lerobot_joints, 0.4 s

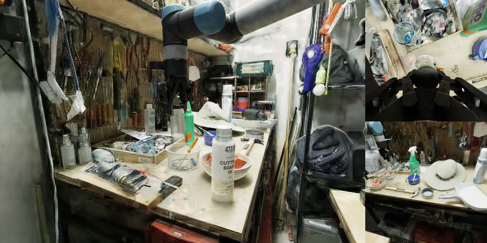R joints -196 -73 83 -101 -90 4, 626 -43 183, 0 0 -100, -35 -94 0, 45. Camera 327 495 257, 45 -87 -18, -89 -46 -2
{"j1.pos": -196.3, "j2.pos": -72.6, "j3.pos": 83.4, "j4.pos": -100.9, "j5.pos": -90.1, "j6.pos": 4.0, "grip.pos": 53}

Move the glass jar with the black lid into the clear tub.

{"j1.pos": -195.9, "j2.pos": -72.0, "j3.pos": 87.6, "j4.pos": -105.7, "j5.pos": -90.1, "j6.pos": 4.4, "grip.pos": 6}
